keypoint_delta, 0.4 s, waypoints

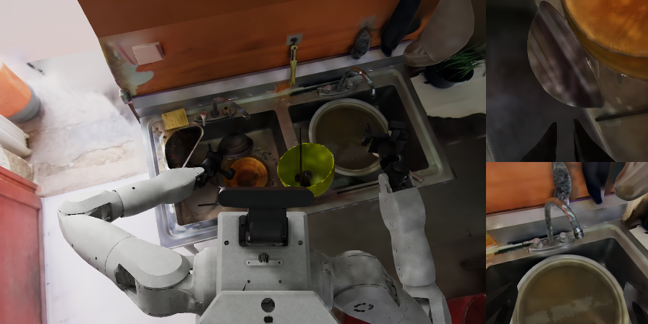R 479 1093 508, 7 37 93, 100 1 -8, 89. L -80 1427 532, 35 64 69, -31 77 -55, 14. Camera 1558, 1 94 33, 100 -1 0

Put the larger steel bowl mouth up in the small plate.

R500500500 L501506501488532477515468523
